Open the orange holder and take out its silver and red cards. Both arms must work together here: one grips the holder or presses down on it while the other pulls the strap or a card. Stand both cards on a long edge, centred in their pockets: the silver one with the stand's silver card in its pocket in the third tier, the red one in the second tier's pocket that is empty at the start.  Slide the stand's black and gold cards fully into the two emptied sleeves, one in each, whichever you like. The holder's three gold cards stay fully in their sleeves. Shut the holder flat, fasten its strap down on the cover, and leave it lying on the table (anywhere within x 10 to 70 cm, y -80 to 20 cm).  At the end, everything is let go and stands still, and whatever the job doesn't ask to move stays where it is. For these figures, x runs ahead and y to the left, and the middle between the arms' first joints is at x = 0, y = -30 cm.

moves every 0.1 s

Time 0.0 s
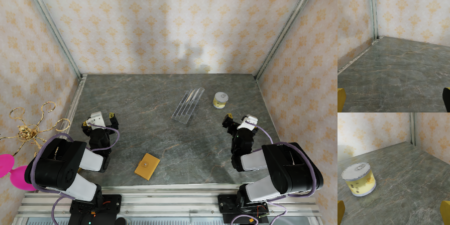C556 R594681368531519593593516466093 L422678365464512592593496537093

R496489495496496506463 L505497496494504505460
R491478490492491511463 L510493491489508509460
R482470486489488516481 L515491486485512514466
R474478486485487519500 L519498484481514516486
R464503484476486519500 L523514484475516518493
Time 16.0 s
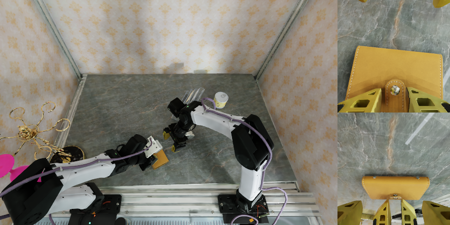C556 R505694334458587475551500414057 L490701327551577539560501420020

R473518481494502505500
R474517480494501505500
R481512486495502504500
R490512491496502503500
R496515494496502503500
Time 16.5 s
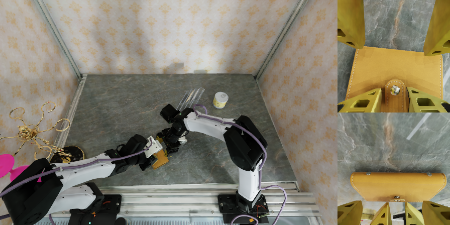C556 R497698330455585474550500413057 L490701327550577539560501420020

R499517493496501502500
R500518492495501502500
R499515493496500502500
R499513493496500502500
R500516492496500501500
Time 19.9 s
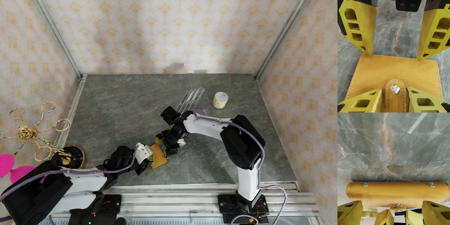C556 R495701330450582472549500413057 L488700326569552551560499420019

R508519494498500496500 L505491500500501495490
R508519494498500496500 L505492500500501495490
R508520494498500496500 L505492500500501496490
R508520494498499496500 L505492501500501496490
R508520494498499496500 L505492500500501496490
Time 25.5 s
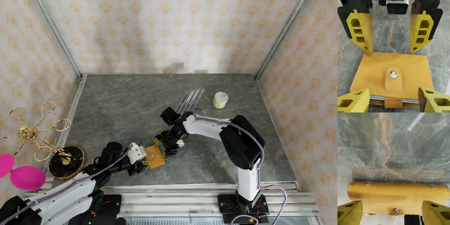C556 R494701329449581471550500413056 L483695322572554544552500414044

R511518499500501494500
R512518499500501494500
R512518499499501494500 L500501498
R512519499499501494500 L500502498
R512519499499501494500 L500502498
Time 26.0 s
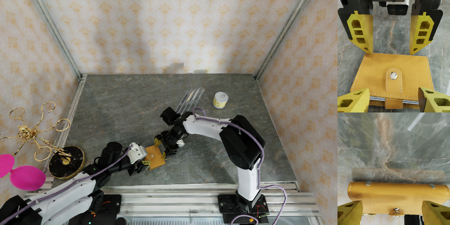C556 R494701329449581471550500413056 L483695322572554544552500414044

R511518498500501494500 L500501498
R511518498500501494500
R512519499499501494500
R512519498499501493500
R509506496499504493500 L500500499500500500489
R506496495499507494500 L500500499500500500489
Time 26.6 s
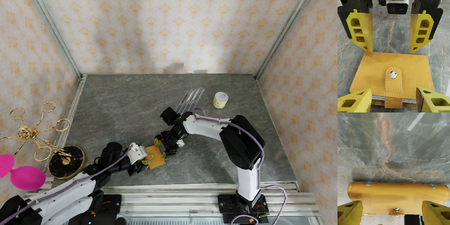C556 R494701329449581471549500413056 L483695322572554544552500414037

R505494495500508494500 L500500499500500500494
R501495492500506494500
R497495490500504496500
R498500489500503498500 L501500500497500504500
R499505490 L502500500496499507500
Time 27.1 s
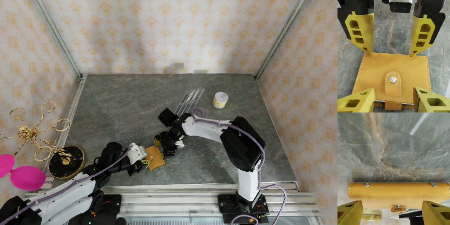C556 R493701328451584475543499410056 L483696321572555543552500414034

R500505490 L502499502496499506500
R501509490 L503496504497499506500
R503512489 L501497505497498506500
R503514488 L502497505497498507500
R504517488498498498500 L502496505497498506500
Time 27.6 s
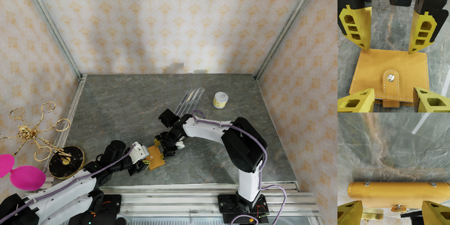C556 R493701328450583477542500409056 L483696321568561541552500414034

R504517488497495498500 L503496505496498508500
R505518489497492497500 L503496505495497510500
R505519489497490497500 L504496505494497511500
R505519491497488497500 L503497505494496511500
R505519491497490497500 L500499504495496509500
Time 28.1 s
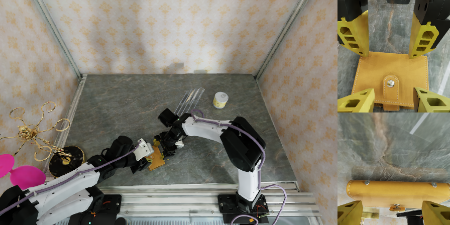C556 R493701328450583474547500412056 L485695322561569538552501415034

R506519491497492497500 L498500502496497506500
R506519491497494497500 L498500502497497504500
R506519491498495497500 L499498503498498503500
R506519492497496496500 L500496504499498502500
R506519492497497496500 L501495504
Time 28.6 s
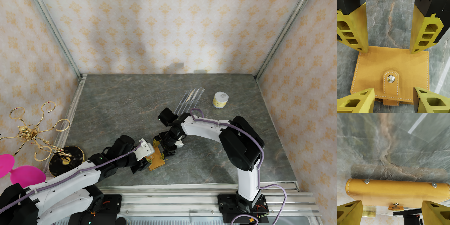C556 R493701328450582472550501414056 L484696322558573537553500415034

R506519492497497496500 L502495504
R506519492497497496500 L501498502
R506519492497497496500
R506519492497497496500
R506519492497497496500
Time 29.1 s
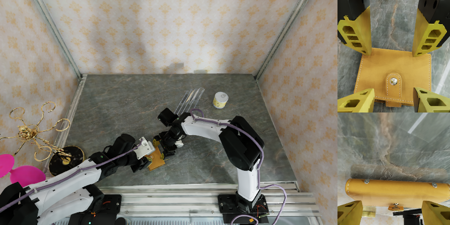C556 R493701328450582472550501414056 L484695323557573537554501416034

R506519492497497496500
R506519492497497496500
R506519492497497496500 L503503501500501501500
R506519492497497496500 L505507503499502501500
R506519492497497496500 L504506503
R506519492497497496500 L505504505501502500500
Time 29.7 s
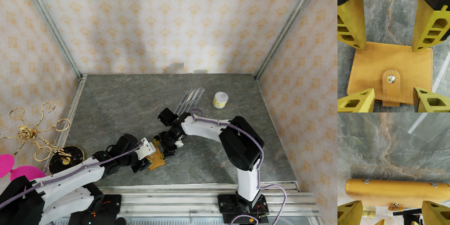C556 R493701328450582472550501414056 L484698322555577534554499416034

R506519492497497496500 L508500507503502499500
R506519492497497496500 L509501508503502499500
R506519492497497496500 L508501507504502498500
R506519492497497496500 L506500507504502497500
R506519492497497496500 L505500506505502497500
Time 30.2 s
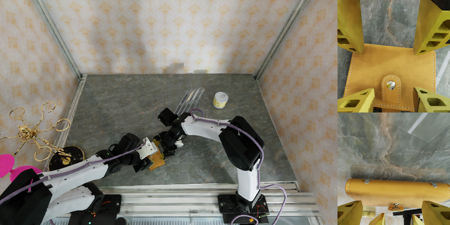C556 R493701328450582472550501414056 L486700323554577533553499415034

R506519492497497496500 L503503504504502498500
R506519492497497496500 L502503503503502498484
R506519492497497496500 L501503501503502499484
R506519492497497496500 L500504500502502499492
R506519492497497496500 L501503498502502499500
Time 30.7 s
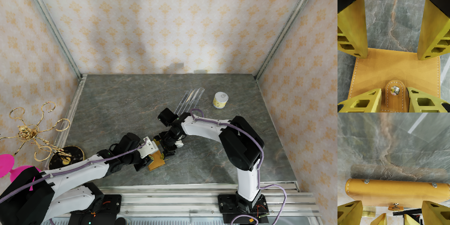C556 R493701328450582472550501414056 L486700325554577535554500416020

R506519492497497496500 L501503498502503499500
R506519492497497496500 L501503498502502499500
R506519492497497496500 L501503498501502499500
R506519492497497496500 L501503498
R506519492497497496500 L500503498
R506519492497497496500 L500503498
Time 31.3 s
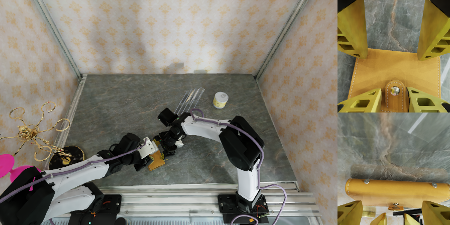C556 R493701328450582472550501414056 L486700325555576535553500415020

R506519492497497496500 L500503498
R506519492497497496500 L500503498
R506519492497497496500 L500503498
R506519492497497496500 L500502498
R506519492497497496500 L500502498
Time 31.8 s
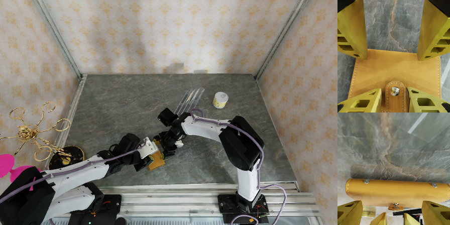C556 R493701328450582472550501414056 L487700325555576535553501415020

R506519492497497496500 L500502498
R506519492497497496500 L500502498500501500509
R506519492497497496500 L500502498500501500509
R506519492497497496500 L500502498499501500505
R506519492497497496500
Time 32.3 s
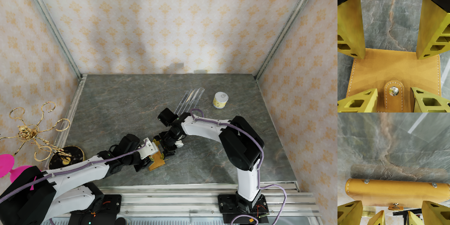C556 R493701328450582472550501414056 L487701324556575535552501415028

R506519492497497496500
R506519492497497496500
R506519492497497496500
R506519492497497496500 L499501500
R506519492497497496500 L500501501
R506519492497497496500 L500502501
R506519492497497496500 L500502501500500500490
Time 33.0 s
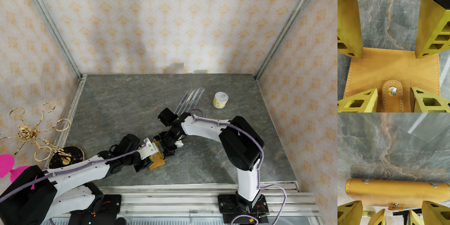C556 R493701328450582472550501414056 L487701324556576534552500414026

R506519492497497496500 L500501501501500499490
R506519492497497496500 L501500500500500499494
R506519492497497496500
R506519492497497496500
R506519492497497496500
R506519492497497496500
R506519492497497496500
R506519492497497496500
R506519492497497496500
R506519492497497496500
R506519492497497496500
R507519492497497496500
R506519492497497496500
R506519492497497496500 L499496498501500498500
R506519492497497496500 L498492498502500496500
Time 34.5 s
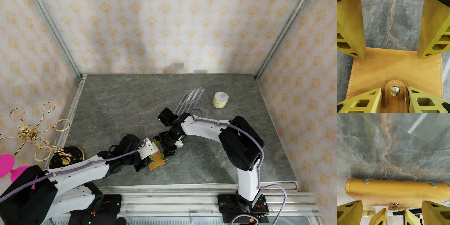C556 R493701328450582472551501414056 L486701325556575535552501415020

R506519492497497496500 L495489496503500494500
R507519492498497496500 L494485495503501493500
R508519493498498495500 L494484495504501493500
R509519494499498494500 L492486495503501494500
R509519494499498494500 L489491493502501497500
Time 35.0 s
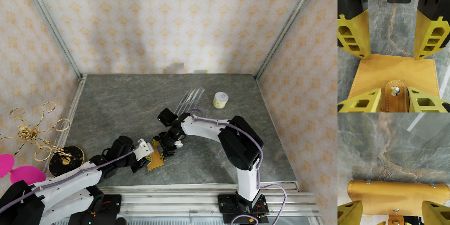C556 R492701327449581471551501414056 L485696323562568539553501415020

R509519494499498494500 L486496491
R509519494499498494500 L485501490
R509519494499498494500 L484506488498501502500
R509519494498499494500 L484510487497502503500
R510519494498499494500 L485512487496502503500
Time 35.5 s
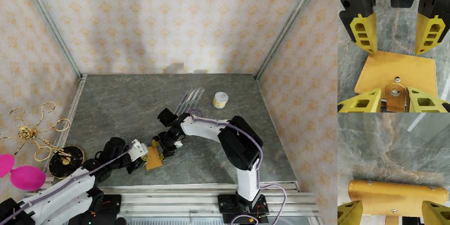C556 R492701327449581471552502415056 L480694323564564542553502415020

R510518494498499494500 L487512487496502504500
R511518494498500493500 L489513486496502504500
R512518494497500493500 L489514486496502503500
R512518494497500493500 L489516486495502503500
R512518495497500493500 L490515486495503504500
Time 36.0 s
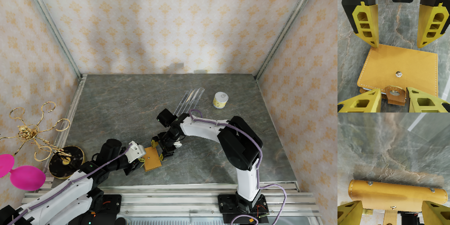C556 R491701327449581471553503415056 L478696322564564543554502416020

R513518495497500493500 L493513487495503504525
R513518495497500493500 L494511487495503504525
R514518495497501493500 L495509490496501503514
R514518495497501493500 L495506494497500502500
R514518495497501493500 L495505495497500502500
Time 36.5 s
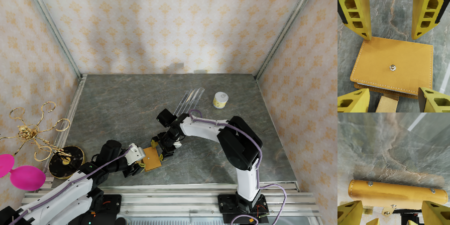C556 R491701327449581471553503415056 L477698319564566539551501414044

R514518495497501493500 L496504496
R514518495497501493500 L497502498
R514518495497501493500
R514518495497501493500
R514518495497501493500 L500498502
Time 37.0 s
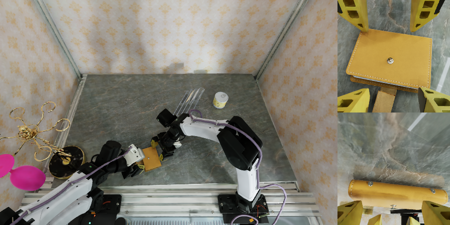C556 R491701327449581471553503415056 L476699318563569537551499414044

R514518495497501493500 L501498502
R514518495497501493500 L501498502
R514518495497501493500 L501498502
R514518495497501493500 L501498502
R514518495497501493500 L501498502
R514518495497501493500 L501498502
R514518495497501493500 L501498502
R514518495497501493500 L501498502
R514518495497501493500 L501498502
R514518495497501493500 L501497502
R514518495497501493500 L501497502
R514518495497501493500 L501497502
R514518495497501493500 L501498502
R514518495497501493500 L501498502
R514518495497501493500 L501497502
R514517495497501493500 L501497502
R514518495497501493500 L501497501
R514517495497501493500 L501498501
R514517495497501493500
R514517495497501493500
R514518495497501493500
R514518495497501493500
R514505495497501493500 L500500500500500500495
R514493495497501493500 L500500500500500500495
R526486500498501491460 L498503501499503503500
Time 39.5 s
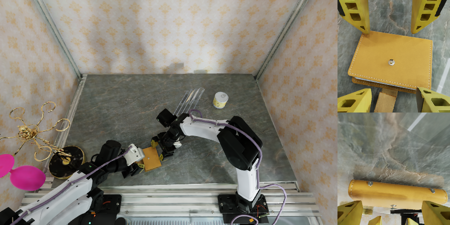C556 R491701327450581471553502415047 L476699318563568538551500414040

R537478504498501490460 L496505501498506505500
R541474504498500492463 L495506501497507507500
R545472509500500495482 L493511497495509508500
R544468514503499498500 L492514493494510509500
R542470513504498499500 L491515491493510509500
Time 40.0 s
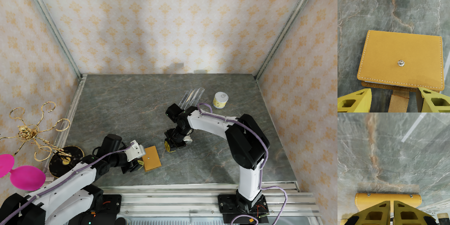C556 R505699331458586471551495414000 L475700322560573532545502411040

R545476511504498498500 L493514490494508507500
R545481509503497498500 L495515489495506505500
R544484507502497498500 L496515488495504503500
R534486501501497499500 L497513488495502502500
R530488497501497499500 L497512489495501502500
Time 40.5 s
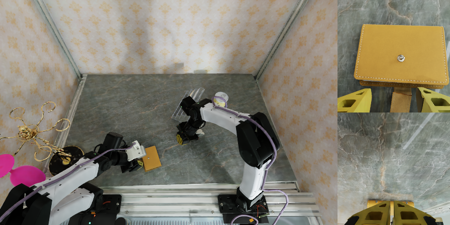C556 R519697339461588474550497414000 L474702322559576528540503408040

R526487496501497499500 L498512490496501501500
R526487497 L498513490496501501500
R524487498 L497513491496501501500
R521487497 L497513489496501501500
R518487495500498500500 L497514488495501502500
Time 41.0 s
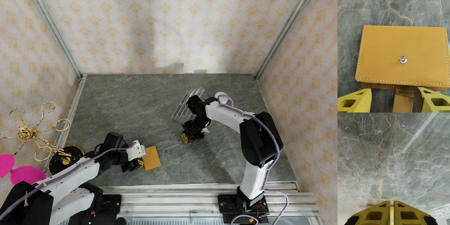C556 R525697341462589475551497414000 L475702323559575529540503408040

R517487495 L497514488495501502500
R516487495 L496515488495500502500
R516486495500499500500 L496514488495500502500
R515486495 L496514488495500502500
R512486494 L496514487495500502469
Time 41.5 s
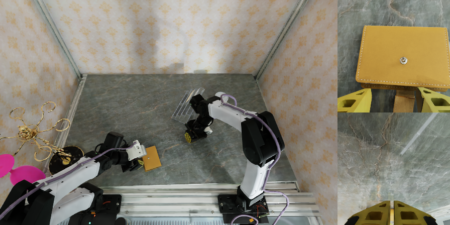C556 R529697342463589474552497414000 L475702322559575528540503408032

R509486493 L496514487495500502469
R508486493 L496513489496500502484
R507486493 L494512492497499503500
R507486493 L494512492497499503500
R507486493 L493512492496499504500
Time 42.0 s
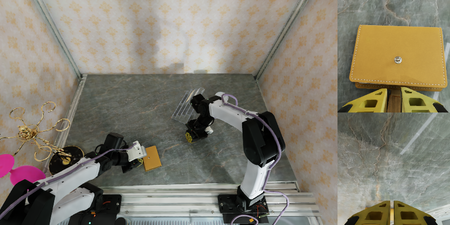C556 R530696341463590475552497415000 L476703322561574527539502408008

R506488493 L493512492496499504500
R504493494 L493512492496499504500
R502499495 L493512492496499504500
R500501498 L493512492496499504500
L493512492496499504500
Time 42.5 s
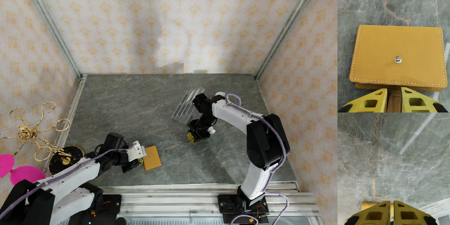C556 R531693340464589474552497415000 L476703322561574527539502408008

L493512492496499504500
L493512492496499504500
L493512492496499504500
L493512492496499504500
L493512492496499504500
L493512492496499504500
L493512492496499504500
L493512492496499504500
L493512492496499504500
L493512492496499504500
L493512492496499504500
L493512492496499504500
L492505492496499504529
L491497492496499504529
L491498491496499504516
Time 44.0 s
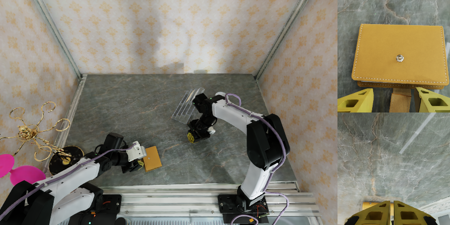C556 R531693340463589474552497415000 L475703321560575527539502408036

L492498492496499503500
L495500496497500503500
L496503498498500502500
L496504499
L496506499
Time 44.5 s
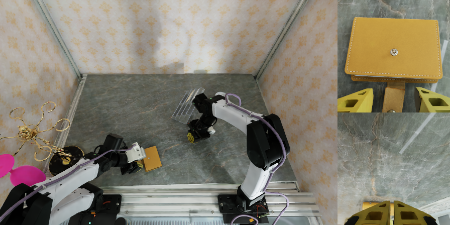C556 R531693340463589474552497415000 L474703319560576525539500408037

L497508499
L497509499
L497508499
L496507498
L497504498
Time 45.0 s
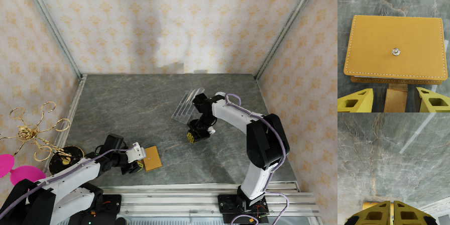C556 R531693340463589474552497415000 L475704320560576525539500408037

L496504497
L496505497
L496505496
L496504497
L497503498
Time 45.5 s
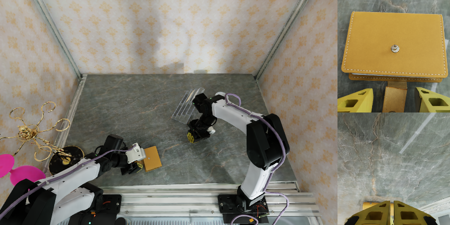C556 R531693340463589474552497415000 L474705320559577525539500408037

L498501499
L499501498
L499501498
L499501498
hold
L499500499499499501473
L499501499499500501473
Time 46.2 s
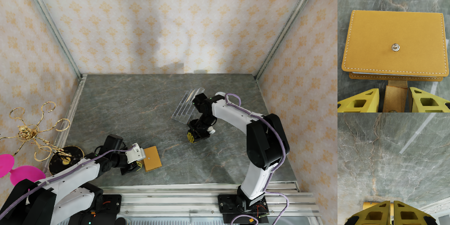C556 R531693340463589474552497415000 L474705319559577525539500408022

L499500499500499501485
L500500499500499501490
L500500499500499501490
L500500500500499500490
L500500500
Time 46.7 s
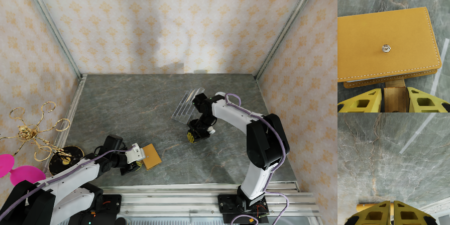C556 R531693340463589474552497415000 L473705319558577525539500408020

hold
hold
hold
hold
L504500500500494500490
L507500500500489500490
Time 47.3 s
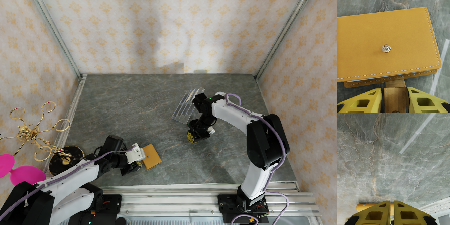C556 R531693340463589474552497415000 L474706319557577527542500409020

L509500501500484500490
L508500503500481499490
L505500506500483499490
L504500507500481499490
L505500507500480499490
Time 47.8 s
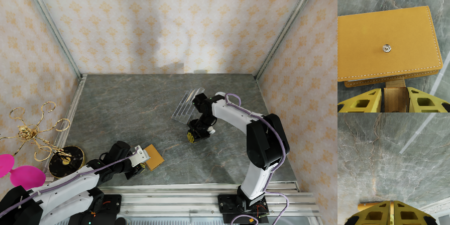C556 R531693340463589474552497415000 L477706317552578534554501416020

L500500500500500500490
L500500500500500500490
L492500503
L495500500
L496500499
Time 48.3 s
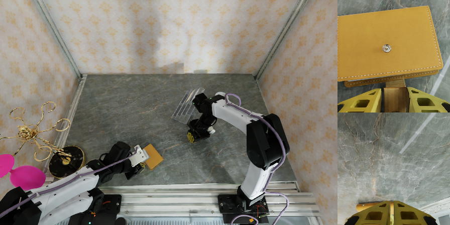C556 R531693340463589474552497415000 L476706318551578536556501417020

hold
hold
hold
hold
hold
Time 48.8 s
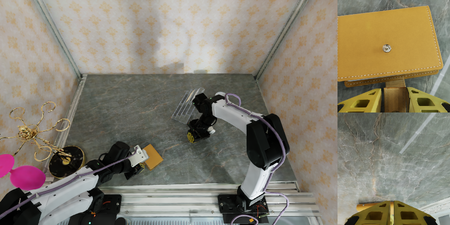C556 R531693340463589474552497415000 L476706318551578535555501417020

hold
hold
hold
hold
L501500500500500500520
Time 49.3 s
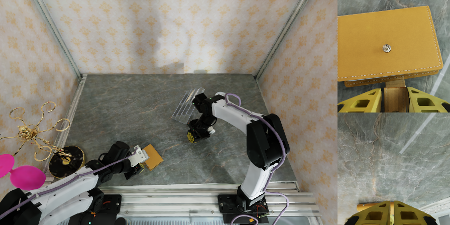C556 R531693340463589474552497415000 L476706317552578535554501416022

L501500500500500500520
L501500499499500500515
hold
hold
hold
L499488500
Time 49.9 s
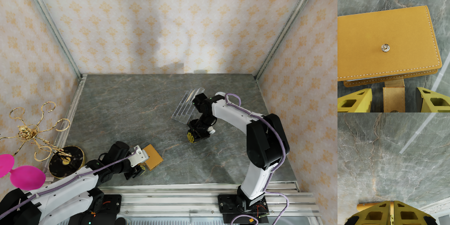C556 R531693340463589474552497415000 L476706317552578534554501416039

L497476500
L500474501497493496540
L505475504494487492540
L506483505490482490533
L507485506488479488514
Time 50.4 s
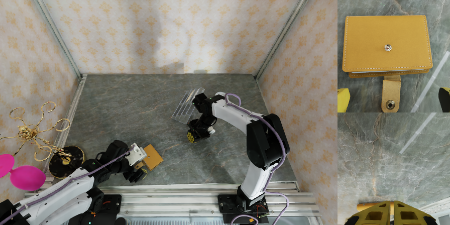C556 R531693340463589474552497415000 L475701316552579534563492422088

L509481509489477486507
L511478511490477485500
L511476512491477485500
L510475514491476485500
L509475515491476484500
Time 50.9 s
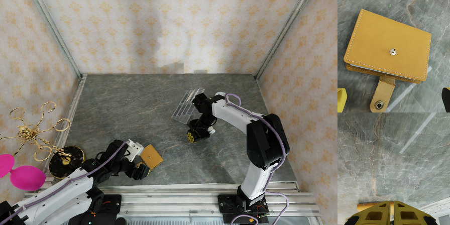C556 R531693340463589474552497415000 L476699317553577535578471444091

L508476515491476484500
L508477516491476484500
L508477517491476484500
L507477519492476483500
L507477520493476482500
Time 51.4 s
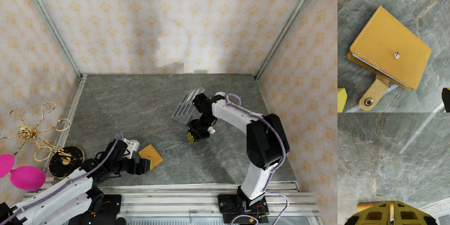C556 R531693340463589474552497415000 L477698317554576536584453473091

L507477522493476482500
L506478523493476481500
L504480523493476481500
L504482522492477481500
L503485520492478481500
